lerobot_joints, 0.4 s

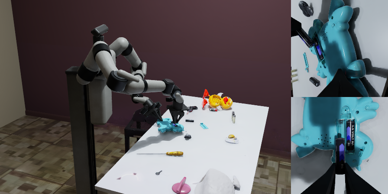R joints -56 47 -63 -105 -11 13 -76, 476 -99 65, -10 14 -98, 86 52 -1, 13. L joints -32 44 -87 -135 -30 63 -2, 387 -22 37, 69 -36 -63, -66 5 -75, 0. Torso joints 702. Base. Camera 592 -1750 807, -16 93 -34, 99 17 0
{"right_j1.pos": -56.0, "right_j2.pos": 47.4, "right_j3.pos": -62.5, "right_j4.pos": -105.4, "right_j5.pos": -11.2, "right_j6.pos": 13.4, "right_j7.pos": -75.9, "right_grip.pos": 15, "left_j1.pos": -32.1, "left_j2.pos": 43.9, "left_j3.pos": -87.5, "left_j4.pos": -134.6, "left_j5.pos": -30.0, "left_j6.pos": 63.2, "left_j7.pos": -2.0, "left_grip.pos": 0, "t1.pos": 701.9, "forward.pos": 0.0, "left.pos": 0.0, "turn_left.pos": 0.0}

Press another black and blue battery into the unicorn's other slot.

{"right_j1.pos": -56.6, "right_j2.pos": 45.5, "right_j3.pos": -63.7, "right_j4.pos": -105.5, "right_j5.pos": -12.8, "right_j6.pos": 14.9, "right_j7.pos": -76.5, "right_grip.pos": 8, "left_j1.pos": -32.4, "left_j2.pos": 43.8, "left_j3.pos": -87.7, "left_j4.pos": -134.7, "left_j5.pos": -29.6, "left_j6.pos": 64.1, "left_j7.pos": -2.9, "left_grip.pos": 0, "t1.pos": 701.9, "forward.pos": 0.0, "left.pos": 0.0, "turn_left.pos": 0.0}
